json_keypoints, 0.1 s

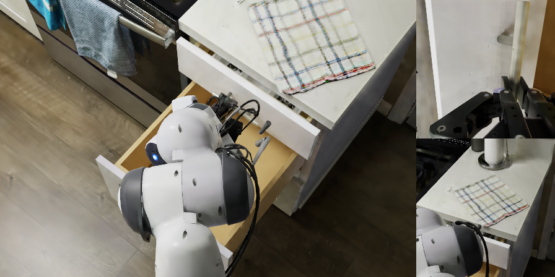R 709 -131 -139, 61 -58 -54, -40 36 -84, 13. Camera -57 0 1296, 43 -4 -90, -9 -100 0
{"arm": {"points": [635.9, -61.0, -75.0, 715.8, -136.7, -125.6, 702.8, -124.7, -153.3]}}

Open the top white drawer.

{"arm": {"points": [598.6, -28.5, -75.0, 675.9, -101.2, -132.0, 667.9, -93.8, -148.8]}}
